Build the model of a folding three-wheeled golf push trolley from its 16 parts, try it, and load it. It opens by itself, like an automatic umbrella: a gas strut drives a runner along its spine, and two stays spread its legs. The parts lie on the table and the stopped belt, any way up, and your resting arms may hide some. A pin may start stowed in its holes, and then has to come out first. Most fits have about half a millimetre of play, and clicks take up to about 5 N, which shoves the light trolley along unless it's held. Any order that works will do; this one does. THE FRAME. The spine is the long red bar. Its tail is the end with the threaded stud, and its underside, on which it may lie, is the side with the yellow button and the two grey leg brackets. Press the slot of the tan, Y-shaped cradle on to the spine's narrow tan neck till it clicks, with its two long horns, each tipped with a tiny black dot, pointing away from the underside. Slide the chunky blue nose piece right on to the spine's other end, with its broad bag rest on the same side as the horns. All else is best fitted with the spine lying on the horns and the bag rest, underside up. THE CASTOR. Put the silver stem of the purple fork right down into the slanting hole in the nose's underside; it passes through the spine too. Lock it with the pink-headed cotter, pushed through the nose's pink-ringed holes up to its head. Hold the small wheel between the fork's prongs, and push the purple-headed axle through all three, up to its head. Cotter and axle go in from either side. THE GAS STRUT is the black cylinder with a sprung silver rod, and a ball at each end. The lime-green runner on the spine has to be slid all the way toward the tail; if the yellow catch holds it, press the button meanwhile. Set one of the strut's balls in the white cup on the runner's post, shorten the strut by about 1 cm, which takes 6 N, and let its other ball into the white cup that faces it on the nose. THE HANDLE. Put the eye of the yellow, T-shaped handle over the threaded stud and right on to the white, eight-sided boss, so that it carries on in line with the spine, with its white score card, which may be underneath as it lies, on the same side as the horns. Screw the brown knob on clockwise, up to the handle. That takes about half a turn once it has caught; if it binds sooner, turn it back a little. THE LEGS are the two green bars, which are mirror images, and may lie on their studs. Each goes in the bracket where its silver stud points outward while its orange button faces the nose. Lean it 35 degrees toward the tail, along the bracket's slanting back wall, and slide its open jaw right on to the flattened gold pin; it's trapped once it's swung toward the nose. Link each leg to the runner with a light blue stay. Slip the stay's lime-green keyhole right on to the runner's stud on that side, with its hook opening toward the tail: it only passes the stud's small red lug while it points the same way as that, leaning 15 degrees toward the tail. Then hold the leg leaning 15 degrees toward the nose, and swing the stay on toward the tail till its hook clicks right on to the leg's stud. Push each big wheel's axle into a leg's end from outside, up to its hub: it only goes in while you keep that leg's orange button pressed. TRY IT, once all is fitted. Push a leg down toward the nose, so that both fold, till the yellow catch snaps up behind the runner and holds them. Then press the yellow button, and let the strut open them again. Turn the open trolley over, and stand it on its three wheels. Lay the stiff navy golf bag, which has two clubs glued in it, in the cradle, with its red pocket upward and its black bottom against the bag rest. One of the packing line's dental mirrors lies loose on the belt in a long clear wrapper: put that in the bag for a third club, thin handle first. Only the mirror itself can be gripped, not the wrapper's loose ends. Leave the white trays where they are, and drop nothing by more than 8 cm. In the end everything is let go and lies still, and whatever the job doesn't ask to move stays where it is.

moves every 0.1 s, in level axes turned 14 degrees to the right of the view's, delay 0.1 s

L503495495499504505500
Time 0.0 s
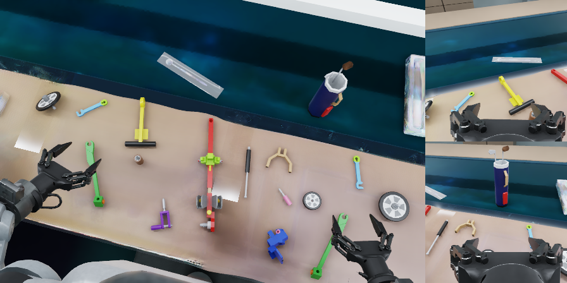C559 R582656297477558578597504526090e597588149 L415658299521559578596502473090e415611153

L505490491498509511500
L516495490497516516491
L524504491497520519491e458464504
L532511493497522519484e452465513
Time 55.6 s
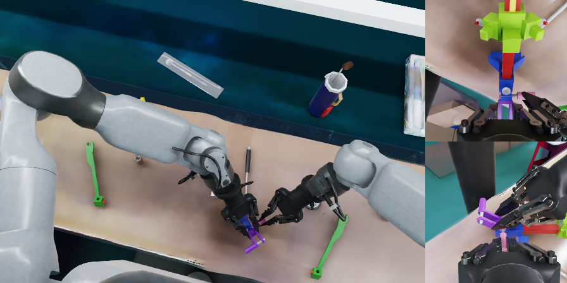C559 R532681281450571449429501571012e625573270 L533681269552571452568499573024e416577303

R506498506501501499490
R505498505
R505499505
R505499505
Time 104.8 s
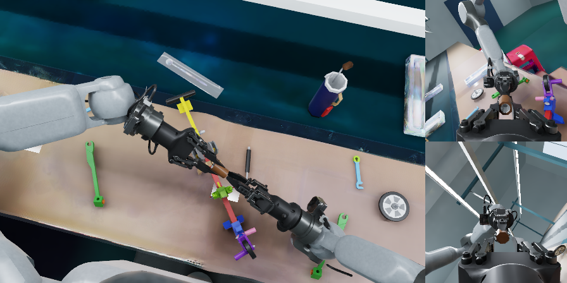C559 R504644300411462525481582554035e624601258 L504645302589538477460547421022e371579265

R490493503
R492494502e499505497
R493495502e499506496
R494497502
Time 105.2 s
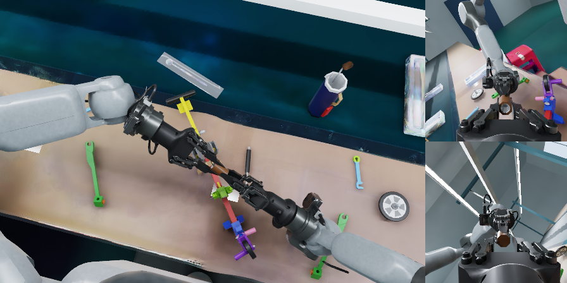C559 R501642301411462524480581555035e624601259 L504645302589538477460547421022e371579265

R494498501
R493497501
R495496501
R497497501501500501477
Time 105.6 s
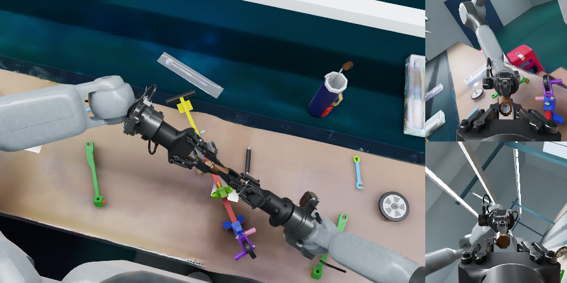C559 R499641301411462525480582554035e624602258 L504645302589538477460547421022e371579265

R498498501501500501477
R499499500500500500484
R500499500500500500490
R500499500500500500490
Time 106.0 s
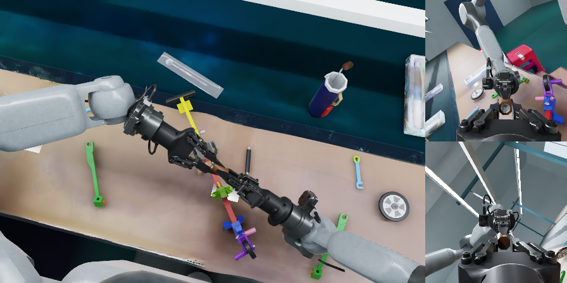C559 R498641301411462525480581554022e623602259 L504645302589538477460547421022e371579265

R500499500500500500490
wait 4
L500500499500500500516
L500500500500500500516
L500500500500500500512
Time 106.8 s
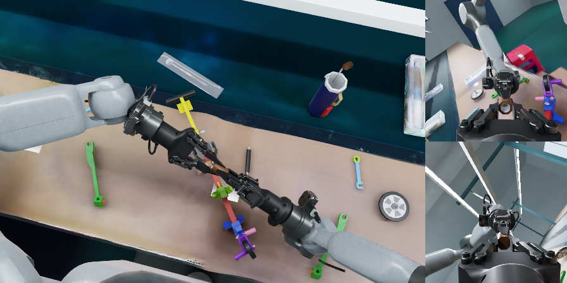C559 R498640301411462525480582554022e623602259 L504645302589539477460547421029e371579265

hold
hold
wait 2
L488495503
L477490506
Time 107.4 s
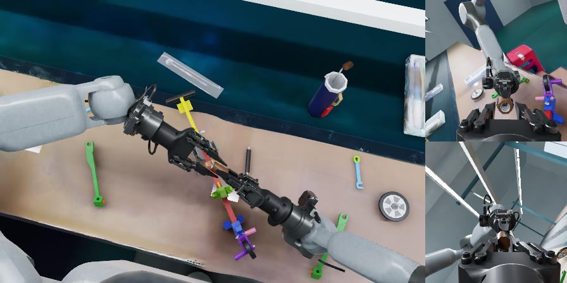C559 R498640301411462525480581554022e623602259 L503645301589538476459546421036e371579264

L474489510
L478490509
R509494498502502498490 L484487507501501503500e495499490
R518486496505503496490 L487483507502501507500e496497493
